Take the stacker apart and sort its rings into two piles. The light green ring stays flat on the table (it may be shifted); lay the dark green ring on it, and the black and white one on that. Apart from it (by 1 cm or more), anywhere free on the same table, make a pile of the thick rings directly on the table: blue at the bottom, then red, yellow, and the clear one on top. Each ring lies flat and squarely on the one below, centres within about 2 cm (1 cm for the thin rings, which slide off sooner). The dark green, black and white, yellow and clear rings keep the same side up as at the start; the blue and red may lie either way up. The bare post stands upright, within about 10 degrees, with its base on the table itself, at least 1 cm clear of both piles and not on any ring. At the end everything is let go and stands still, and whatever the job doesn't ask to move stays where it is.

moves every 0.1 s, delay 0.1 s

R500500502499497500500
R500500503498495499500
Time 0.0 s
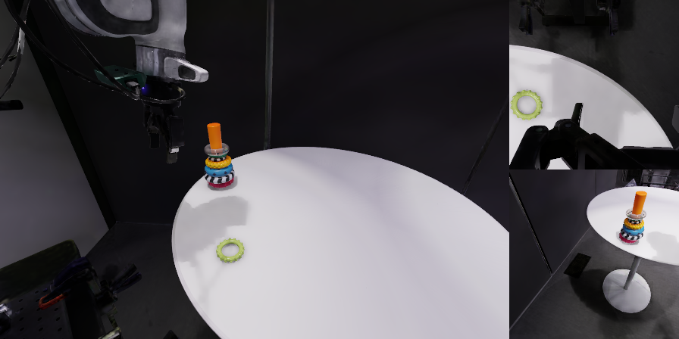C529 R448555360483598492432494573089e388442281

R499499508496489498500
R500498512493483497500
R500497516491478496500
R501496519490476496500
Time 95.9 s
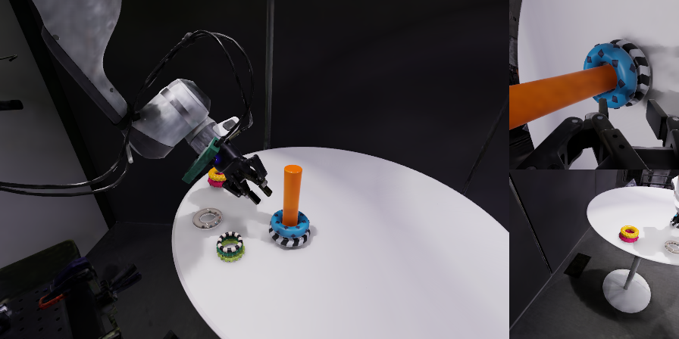C529 R508585361567568470439574528045e417457311

R509498494
R510499494499501501500
R510499494499502501500
R508499496
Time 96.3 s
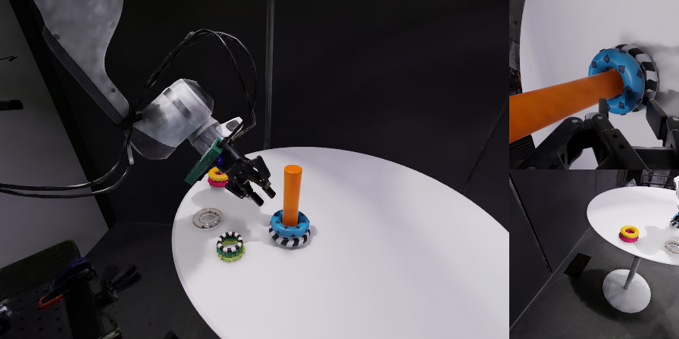C529 R510584358567568469439574530045e418457310

R506499498
R505500500
R504500500
R504500500
R504500500
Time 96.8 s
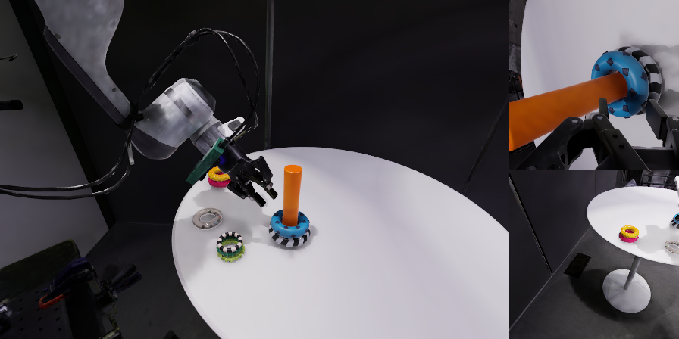C529 R511584357566568468440574530045e418457310

R504500501
R503501502
R501502502
R500503502
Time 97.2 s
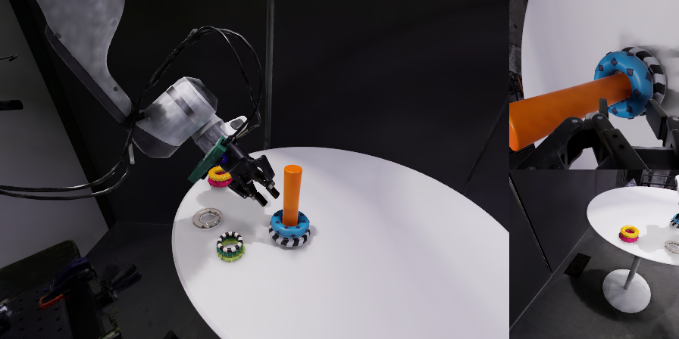C529 R512583357566568468439573530045e418457310

R499503502
R500502501
hold
hold
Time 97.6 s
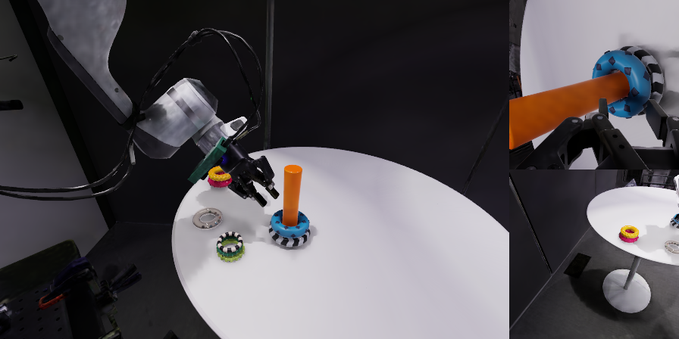C529 R512584358566568468439573529045e418457311

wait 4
R503506498
R506513495
R508520494
R510524494
R510524496
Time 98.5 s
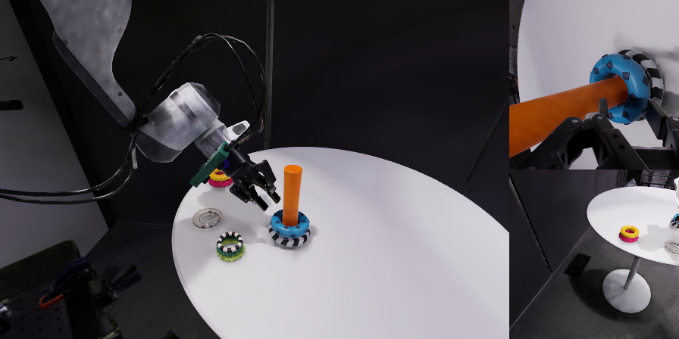C529 R513587356565568467438573529045e420459312

R508517499
R506514501
R505511502
R504510502
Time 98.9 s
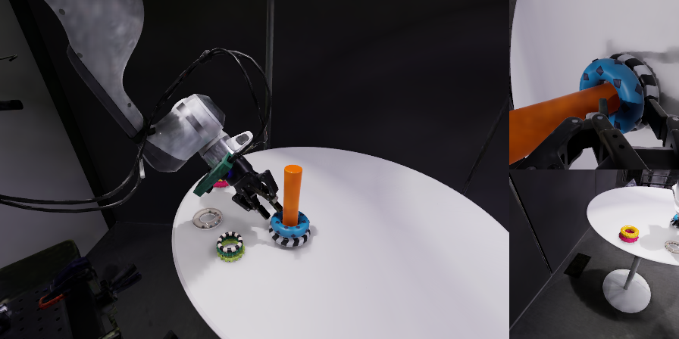C529 R514593355565569466438573529045e422462314

R504510501
R504510501
R504510501
R504510501
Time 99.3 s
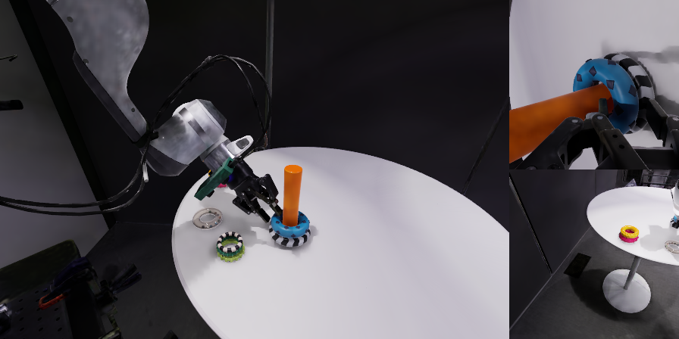C529 R514596355565569466438573529045e423463315

R503508501
R503505501
R503502502
R503500502
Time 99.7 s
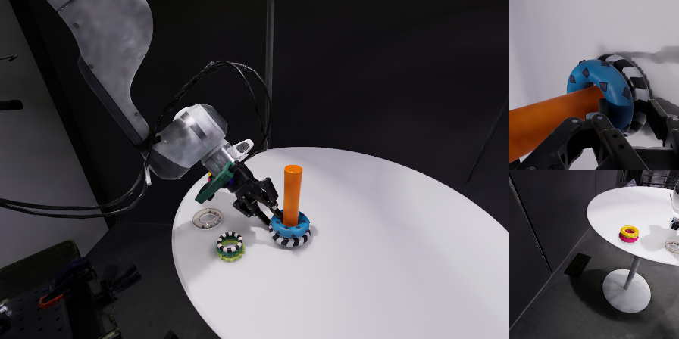C529 R514598355565569466438573529045e424464316

R503500502
R502500501
hold
R504500498500500500460
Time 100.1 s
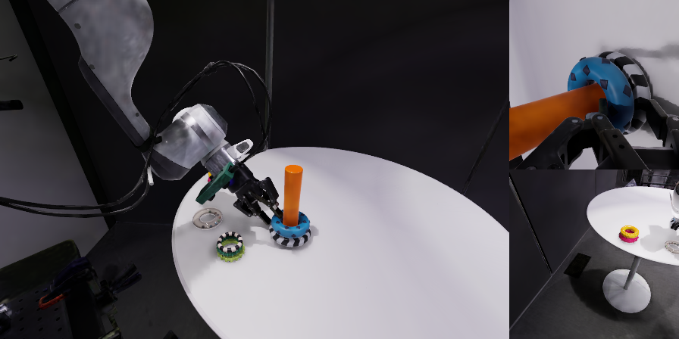C529 R515598356566568467439573529045e424464316

R506498497500500500460
R506498496500500501460
R503500496500500501468
R500501497500500502472
